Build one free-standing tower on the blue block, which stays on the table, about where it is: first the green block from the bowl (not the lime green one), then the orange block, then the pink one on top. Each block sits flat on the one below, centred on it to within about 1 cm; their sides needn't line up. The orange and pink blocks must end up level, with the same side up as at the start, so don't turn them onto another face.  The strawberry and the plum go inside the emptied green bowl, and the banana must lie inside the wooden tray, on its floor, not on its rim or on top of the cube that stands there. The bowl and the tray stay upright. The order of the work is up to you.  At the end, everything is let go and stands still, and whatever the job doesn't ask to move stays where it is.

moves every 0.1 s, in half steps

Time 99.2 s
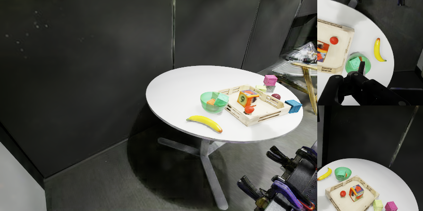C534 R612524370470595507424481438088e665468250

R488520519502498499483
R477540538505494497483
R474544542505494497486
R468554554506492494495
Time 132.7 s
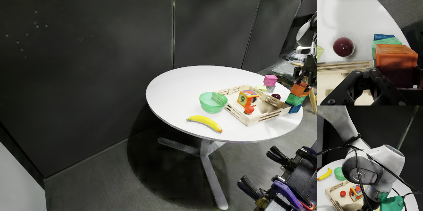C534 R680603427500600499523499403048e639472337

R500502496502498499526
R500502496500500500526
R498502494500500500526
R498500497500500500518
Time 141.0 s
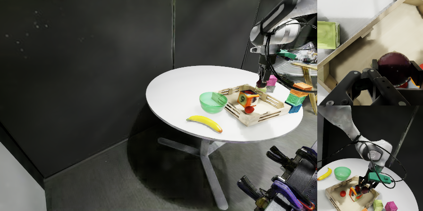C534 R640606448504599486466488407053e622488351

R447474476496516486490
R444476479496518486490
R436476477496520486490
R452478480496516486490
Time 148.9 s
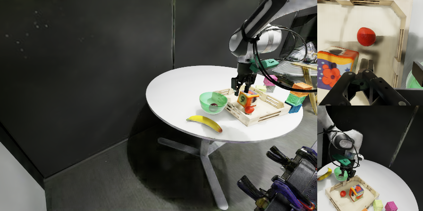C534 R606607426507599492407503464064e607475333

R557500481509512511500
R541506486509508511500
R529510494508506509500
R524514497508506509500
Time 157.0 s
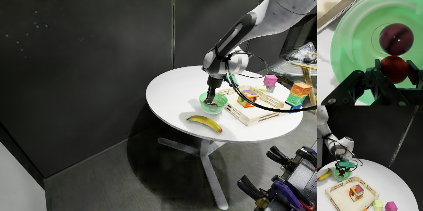C534 R563626433487599502473499404045e602489345

R494500509503494501490
R495494508
R495490508
R495488508
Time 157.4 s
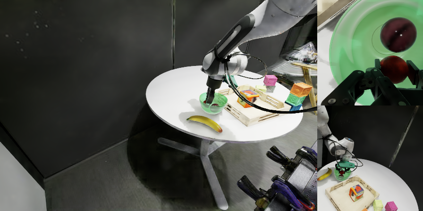C534 R563627434487599502475499403045e602490345

R497488507
R498490504
R501492502
R502494499
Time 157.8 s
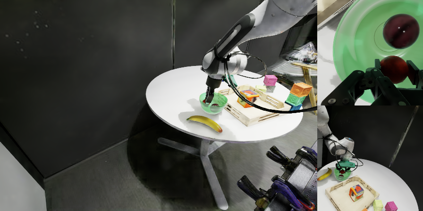C534 R562626435487599503475500403045e602490345

R502494499
R502494496
R501494497
R501496497
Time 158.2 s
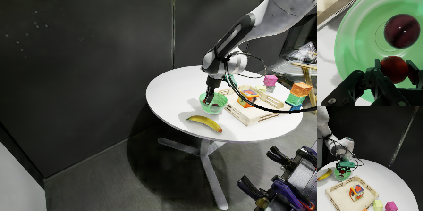C534 R562626435487599503476500403045e602490345

R502496496
R501498494
R501498494
R503500493
R503500493
R509504492
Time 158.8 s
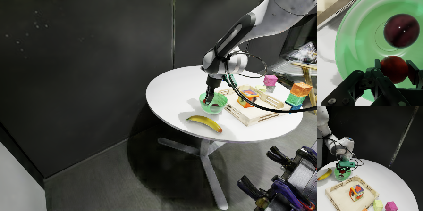C534 R562626435487599503476500403045e602489345

R514506491
R514506491
R511504495
R506502498501500502514
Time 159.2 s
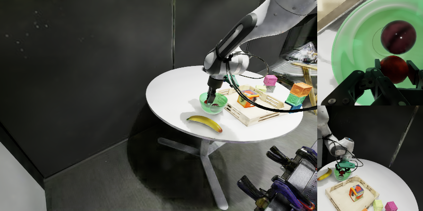C534 R564626434487599502475499403045e603489345

R501502502503500501511
R498500501503498501511
R498502501
hold
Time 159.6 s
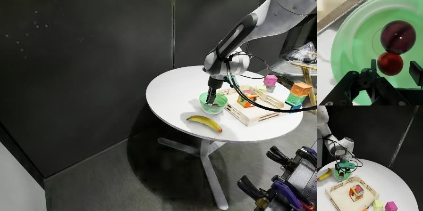C534 R564626433487599503475499403057e603489345

hold
R504474500
R507446500
R511408491500512500500
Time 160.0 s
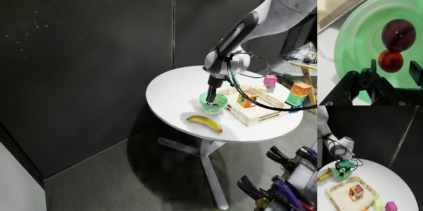C534 R564623434486599504475501403057e604487343

R518380479500526500500
R517378444497538499495
R513384412496544498495
R502424387496542498500
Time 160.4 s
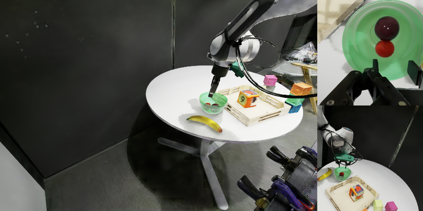C534 R565607430486599508461502408051e607476334

R496460377496540498500
R495488387498536497500
R496510396501536497500
R496520408501536497500
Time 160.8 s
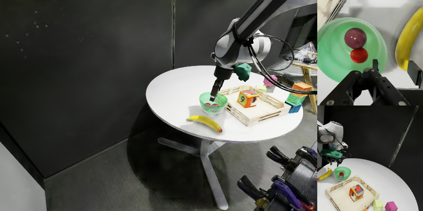C534 R563605413488599509446501416051e607468324

R497522419502534499500
R497514443502526499500
R499516461502522499500
R499516477502520499500
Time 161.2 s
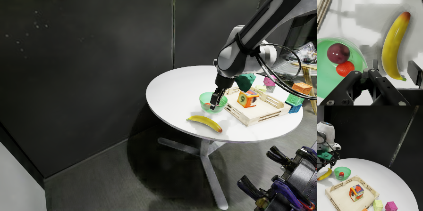C534 R562609403489599510437501422051e606467320

R498520485502518499500
R496520490502516499500
R496518493502516499500
R493518497502514499500
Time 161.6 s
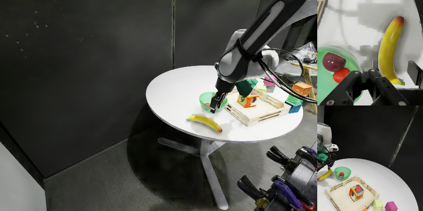C534 R562611399490599511433502426051e605467319

R493520500502514499500
R494522502502512499500
R494524502502512499500
R494520506502512499500
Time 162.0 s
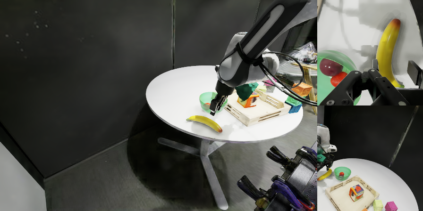C534 R561613397491599512431502428051e605467319

R494516509500510500500
R493512511500508500500
R494508513501508502500
R494508513501508502500
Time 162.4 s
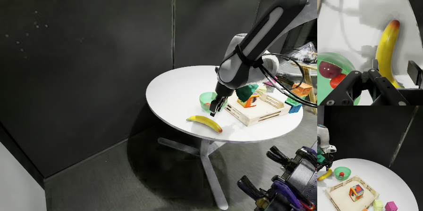C534 R561614397491599512430502429051e604467319

R494508513501508502500
R494508513500506500500
R493506511
R493502511
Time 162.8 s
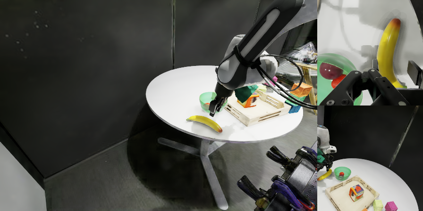C534 R561615398491599512428502430051e603468320

R495502508
hold
hold
hold
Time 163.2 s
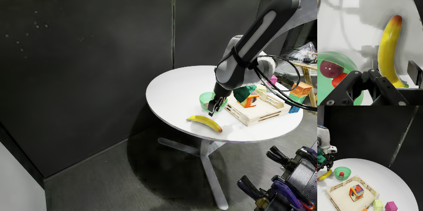C534 R560615399491599513428502431051e602469320

R502498496
R501498494
R501498494
R501498494
R501498494
R501498494
R501498497
R501496497
R501496497
R499496498
R498526504
R494554509
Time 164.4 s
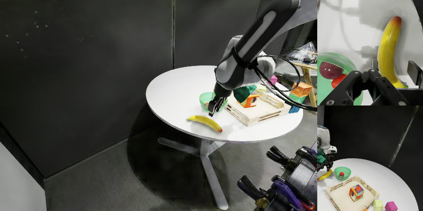C534 R560616399491599512428502431051e602469321

R493568511
R490584518
R491590527
R489580528
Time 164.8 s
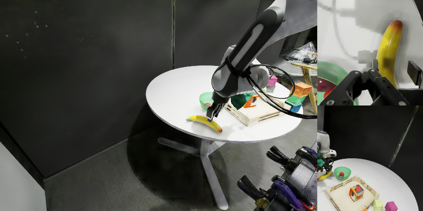C534 R560625398492599510427501431051e598474325

R491568527
R492550524
R492534521
R493524519
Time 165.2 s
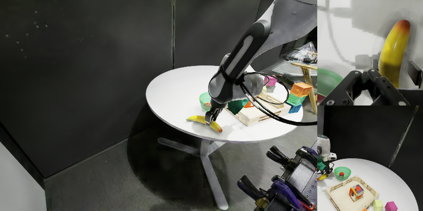C534 R559631399492599510427502431051e596478329

R493516516
R495514515
R494514513
R496514512504498502464
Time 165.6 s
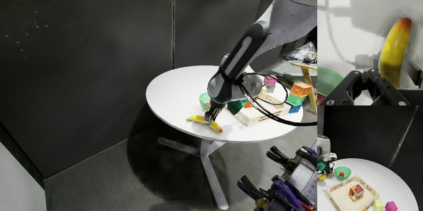C534 R559631400492599511428502431050e596479330

R497514511504498502464
R500510507503500501467
R500506504503500501477
R500504500500500500482
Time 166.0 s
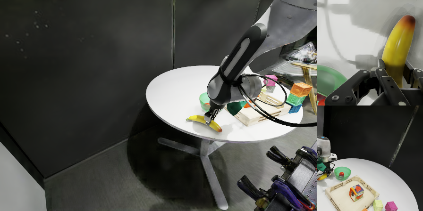C534 R559632402491599513428502431033e595480331

R502504499500500500483
R502504499499500498483
R501502497
R501472497
R501440497
R501394497
R501354494
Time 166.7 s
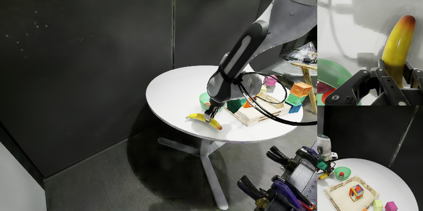C534 R558628403491599514428503430033e596478329

R514326491497512499490
R520360483496512500490
R537362477496520500490
R568380481494526499490
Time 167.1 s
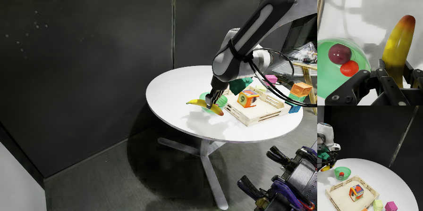C534 R559608407491598515425503434033e603468320

R595382490494532499490
R607400494494530499490
R610420495496528500490
R606438492496526500490
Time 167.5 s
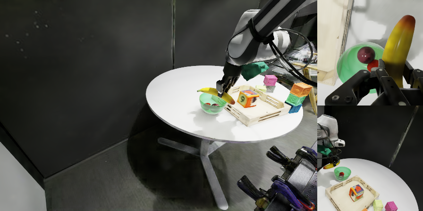C534 R573596411494598516416504445033e612462314

R574458482496518500490
R573470485494518499490
R576474490496520500490
R591476497496522500490
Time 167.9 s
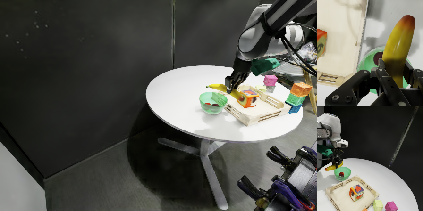C534 R584594413495598517412503453033e616461313

R574476494496518500490
R575482495496518500490
R576490497494518502490
R585496501494520502490
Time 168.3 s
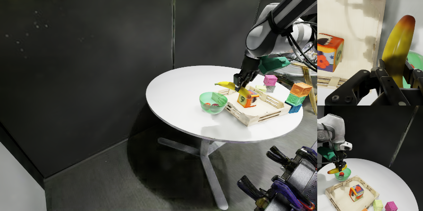C534 R595593417497598517408504460033e618460314

R566496496494516502490
R561514499494518502490
R557532504495518503490
R561548511496520500490
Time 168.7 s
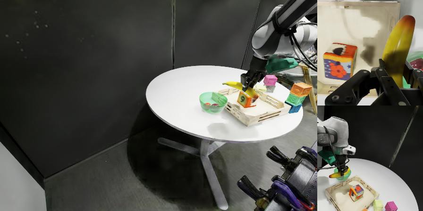C534 R605596418497599516405502469033e619461317

R558564520497520499490
R547576525500520500490
R533584529500520500490
R517562523500514500490
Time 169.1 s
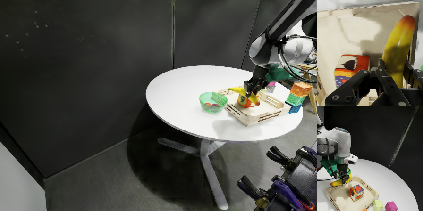C534 R613607420499599515402502479033e615466324

R508564521500512500490
R499564522500510500490
R497566521501508502490
R498560520501506502490
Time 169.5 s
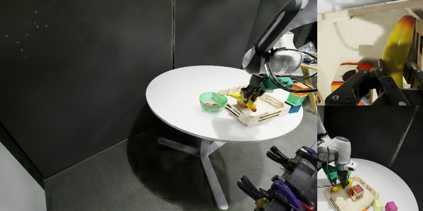C534 R614618422500599515401503484033e611472332

R500552519
R499540517
R498530515
R497520514
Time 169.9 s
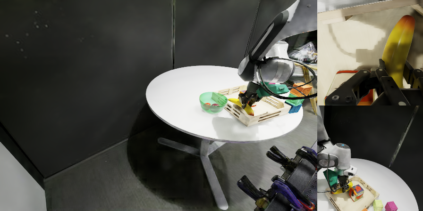C534 R614626424501599514401503485032e610478338

R496514512
R496510512
R497508511
R496508509
